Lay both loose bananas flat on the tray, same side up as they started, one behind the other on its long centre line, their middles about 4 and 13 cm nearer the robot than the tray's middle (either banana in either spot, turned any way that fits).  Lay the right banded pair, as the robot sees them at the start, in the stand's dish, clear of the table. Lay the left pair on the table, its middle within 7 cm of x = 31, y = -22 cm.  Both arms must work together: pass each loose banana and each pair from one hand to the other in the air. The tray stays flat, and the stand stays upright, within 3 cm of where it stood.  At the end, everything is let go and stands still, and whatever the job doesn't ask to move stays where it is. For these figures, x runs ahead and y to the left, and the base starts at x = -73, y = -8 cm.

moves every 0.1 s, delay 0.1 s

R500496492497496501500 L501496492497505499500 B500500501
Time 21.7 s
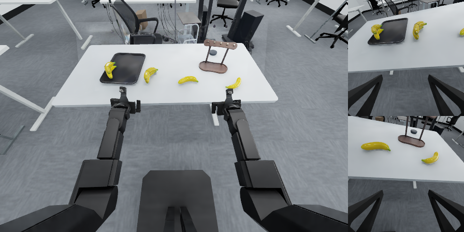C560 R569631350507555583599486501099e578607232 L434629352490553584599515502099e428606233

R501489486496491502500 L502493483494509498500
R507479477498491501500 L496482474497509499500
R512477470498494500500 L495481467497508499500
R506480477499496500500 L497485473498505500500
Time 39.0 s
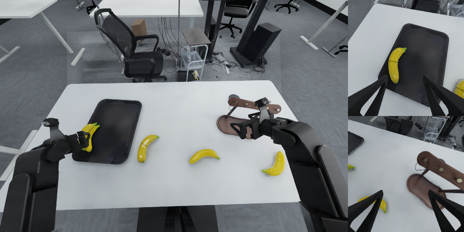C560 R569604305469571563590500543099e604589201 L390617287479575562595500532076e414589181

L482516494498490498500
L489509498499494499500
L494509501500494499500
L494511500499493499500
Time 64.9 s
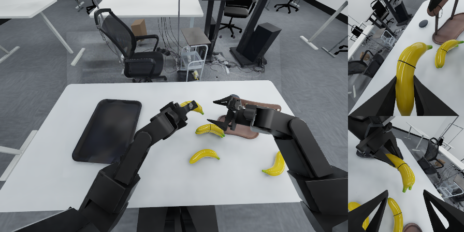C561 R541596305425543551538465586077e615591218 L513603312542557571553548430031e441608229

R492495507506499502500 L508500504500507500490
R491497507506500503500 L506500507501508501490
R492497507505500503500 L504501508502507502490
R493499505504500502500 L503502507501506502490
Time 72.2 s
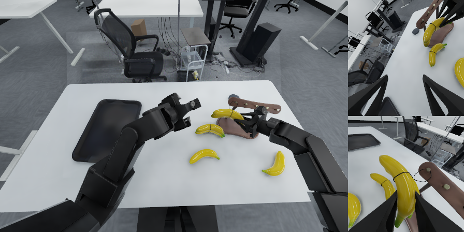C561 R584619307448550569574487566032e618586200 L514591305551556565542550424075e438607234

R527518496494505499490
R530519496494506500490
R540524496493508499490
R538525497492508500490
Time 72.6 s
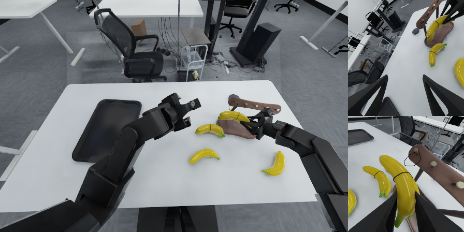C561 R593623307452554569578490562032e620585199 L514591305551556565542550424075e438607234

R531523498492508500490
R526519500494507500490
R521514501496505500490
R518512504495505499490
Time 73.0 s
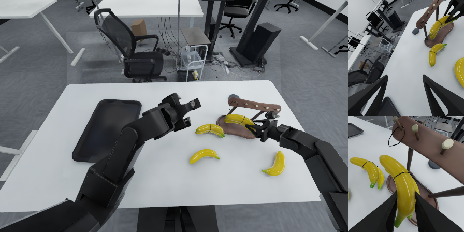C561 R601631305457559568583496556032e621584200 L514591305551556565542550424075e438607234

R515508507496505499490
R510505508498504500490
R508507505497503500490
R507508505497503500490
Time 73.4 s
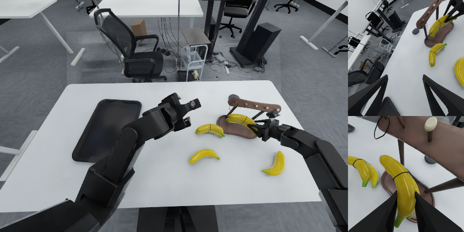C561 R605633307461562568586498551032e621584201 L514591305551556565542550424075e438607234

R506507506497503501490
R505508505497503501490
R504508503498502500490
R501507501
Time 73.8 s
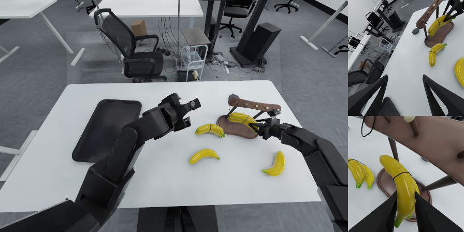C561 R608634309463563568588499548032e621584203 L514591305551556565542550424075e438607234

R499506500
R499505501
R499504501
R499505501
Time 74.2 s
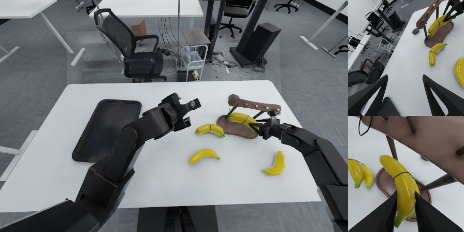C561 R608634309463564568588500548032e621584203 L514591305551556565542550424075e438607234

R499503500
R500502500
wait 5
R499507500500498500490
R498513501500496500490
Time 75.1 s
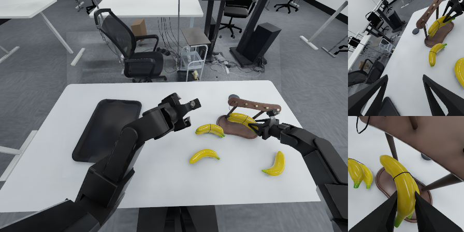C561 R608636309463564567587499549032e621584204 L514591305551556565542550424075e438607234

R499516500499496500490
R501511500499497500490
R502508500
R503507500500498500490
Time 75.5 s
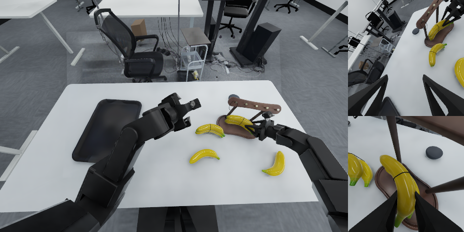C561 R606641309459564565585500553032e621585207 L514591305551556565542550424075e438607234

R502507500
R504508499499499499490
R503507500500498499490
R503505500
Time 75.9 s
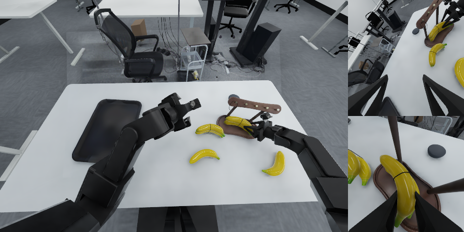C561 R606643310457563565583500556032e622585209 L514591305551556565542550424075e438607234

R504504499
R503504497
R503504497
R503504496
R503503496
R502503497
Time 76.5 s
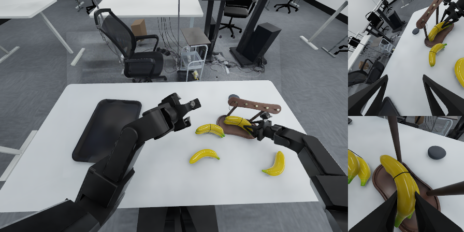C561 R606643310457563565583499556032e622584210 L514591305551556565542550424075e438607234

R501502498
R501502498
R500502499
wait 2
R500502499
hold
R500501499500500500535
R500501499500500500535
R500500500500500500531
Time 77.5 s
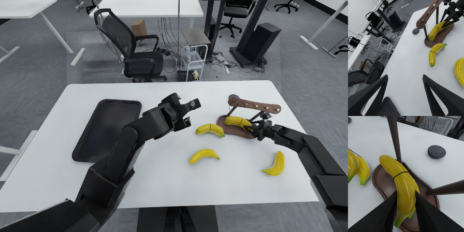C561 R607645309457564564583500556056e622584210 L514591305551556565542550424075e438607234

R498494503502500501510
R498494503
R499495503
R499495502
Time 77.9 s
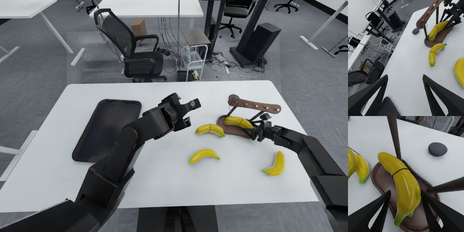C561 R607645309457564564583500556065e622584209 L514591305551556565542550424075e438607234

R500487499
R503479495
R507471488500498499500
R508467483500497498500
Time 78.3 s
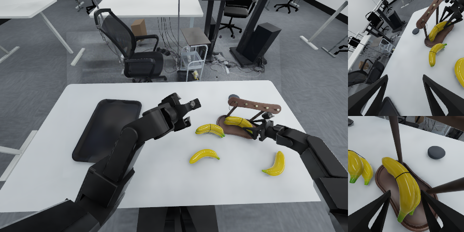C561 R608637306456564563582501557065e624581205 L514591305551556565542550424075e438607234

R497473478500493496510
R485483472499489496510
R480490473499488497506
R478492476499489497500
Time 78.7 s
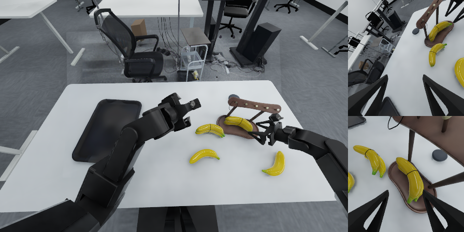C561 R603632297451567556575499566074e627577200 L514591305551556565542550424075e438607234

R475493478499489496500
R472494478499489497500
R470496478498489497500
R467499478497489496500
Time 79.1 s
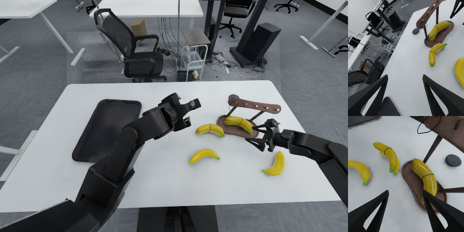C561 R594629290448570548566497575074e628575196 L514591305551556565542550424075e438607234

R465500479498489497500
R464501480498489498500
R464504480498489497500
R462504481498490498500
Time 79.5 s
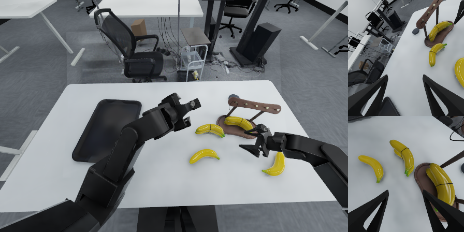C561 R582630283446575539554496584074e627575195 L514591305551556565542550424075e438607234

R460506482498490499500
R459507483498488499500
R463507487498489499500
R467506493499490499500
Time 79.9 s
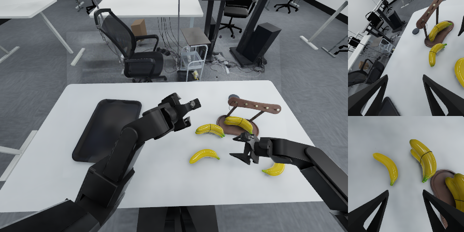C561 R569633275444579527542499591074e625578196 L514591305551556565542550424075e438607234

R473506497499491498500
R476507497499492499500
R480505498500493500500
R484506499500494499500
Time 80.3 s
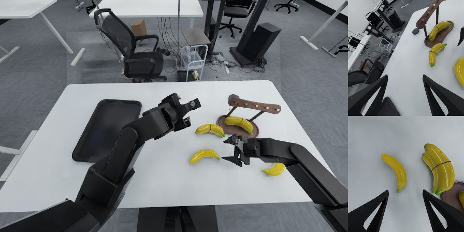C561 R560636273444580519531500595074e623581201 L514591305551556565542550424075e438607234

R489508500499495499500
R490507502499496500500
R493508502499496499500
R493509501499496499500
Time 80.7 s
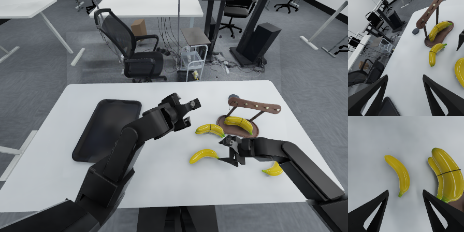C561 R557638273444581515524500597074e622583204 L514591305551556565542550424075e438607234

R493508501499497499500
R493509501499497499500
R495506501
R497504502
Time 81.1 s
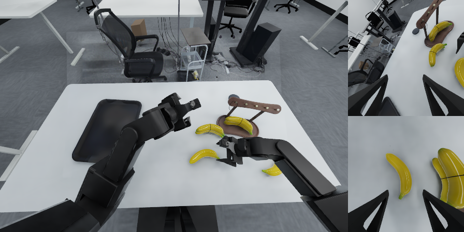C561 R556640272445583512520500598074e621584206 L514591305551556565542550424075e438607234

R498503502
R498503502
R498502502
R498502502
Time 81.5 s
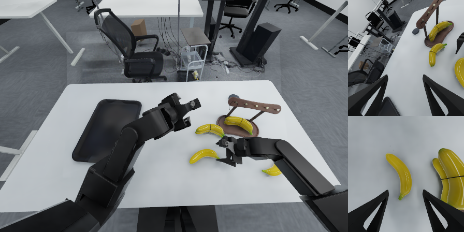C561 R555640273444582512520500598074e621585206 L514591305551556565542550424076e438607234

R499502501
hold
hold
hold
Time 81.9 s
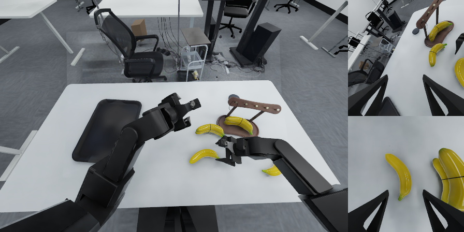C561 R555640273444582511520500598074e620586207 L514591305551556565542550424076e438607234

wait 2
R494510501
R489520502
R485524501
R488524501
R492521501
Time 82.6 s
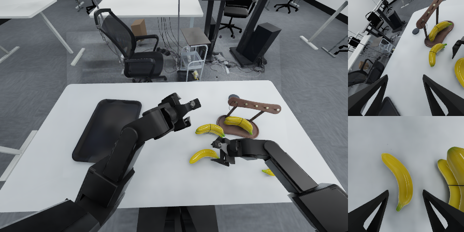C561 R551649274445582511519500598074e616590208 L514591305551556565542550424076e438607234

R493517501
R497509500499500500493
R500503500499500500493
hold
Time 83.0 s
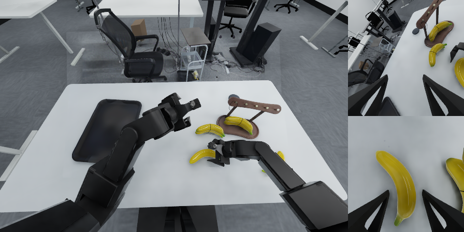C561 R549653274444582511520500598067e614592209 L514591305551556565542550424076e438607234

hold
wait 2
R501500500500500500492
R501500500500500500492
hold
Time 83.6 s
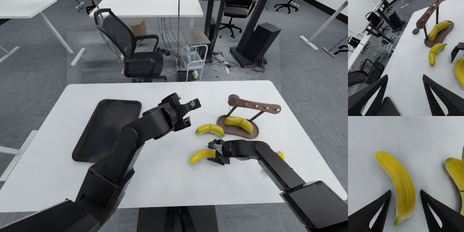C561 R549653274445582511520500598059e614592209 L514591305551556565542550424076e438607234

hold
hold
hold
R500500500500500501460
R500500500500500501460
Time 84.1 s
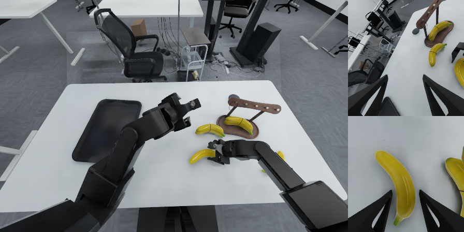C561 R549653274444582511520501598045e614592209 L514591305551556565542550424076e438607234

R500500500500500500460
R500500500500500499467
R500500500500500500467
R500500500500499500467
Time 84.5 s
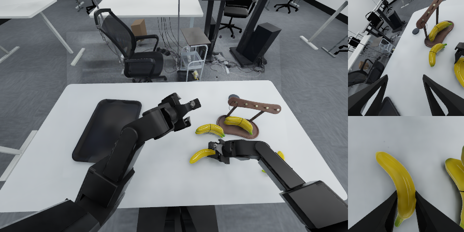C561 R548653274444582511520501598034e614592209 L514591305551556565542550424076e437606234

R500489500 L496498494498502499500
R500478501 L491496489497503498500
R497466504504502501490 L481499489498502499500
R496460507507504500490 L478504487498503498500
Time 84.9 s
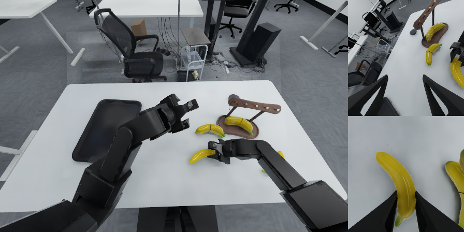C561 R548647275444582511520501598034e614591209 L512590301555557560540545420076e434606232

R495465504506503501490 L480507490498502499500
R484473502505503501490 L480509491498501500500
R478478507505505500490 L481509490498502498500
R466474509506504504490 L476513488498502499500
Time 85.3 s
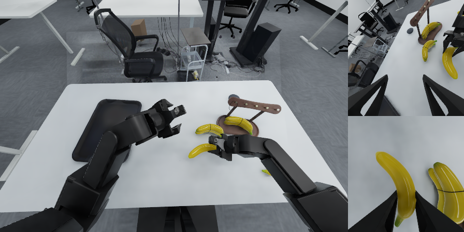C561 R545637278448583520527494596034e613592208 L504594297559558556538542417076e424603226

R472480504505502504490 L482510493
R473486505504502503490 L484510494498501500500
R469489508504503501490 L484510493498503498500
R458487510505503503490 L474519491497502500500
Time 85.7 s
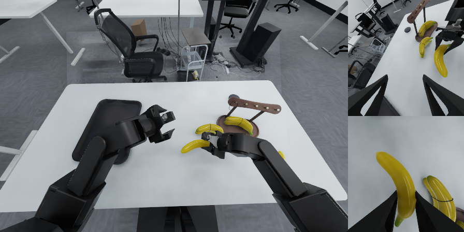C561 R535633281448581526532490594034e606597208 L498597294562557553536540415076e416600220

R469486509505501503490 L480516494
R473490509505502502490 L483518496496500501500
R470493512505503501490 L483518496497502499500
R457490512505503503490 L476524495496501500500
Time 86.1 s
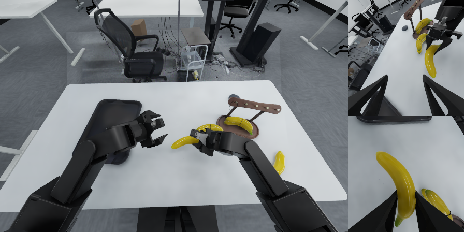C561 R524631285449579533536485592034e596602210 L492601290566557550533538413076e409596215

R471493508504502502490 L481520497496499502500
R477496506503502502490 L486518498497500501500
R481499508503503500490 L488515499498501499500
R474498507502502503490 L483520499496500501500
